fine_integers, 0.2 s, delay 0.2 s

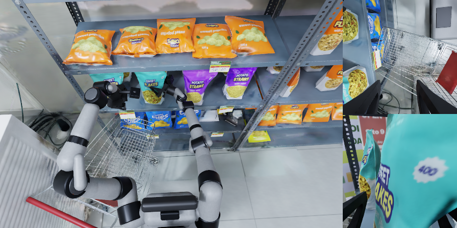R 703 55 176, 44 88 15, 90 -44 -5, 82. L 444 184 343, 10 -22 -97, -99 8 -12, 44. Camera -93 -9 1124, 52 -2 -86, -6 -100 -1
70291,5505,17577,-14148,-8284,-15951,8238,44360,18421,34292,20542,-22523,3493,4391

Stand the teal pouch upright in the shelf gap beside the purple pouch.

70357,5267,17681,-14222,-8230,-15950,9000,44357,18414,34299,20540,-22544,3484,4469
